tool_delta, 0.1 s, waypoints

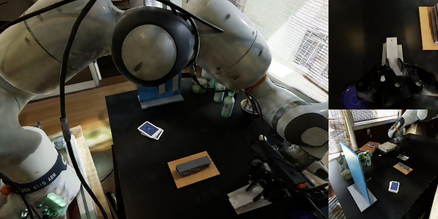R 273 587 264, -43 89 -17, -34 2 94, 31. Camera 626, -2 65 76, 100 2 0

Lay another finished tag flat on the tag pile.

R488501505499498498469
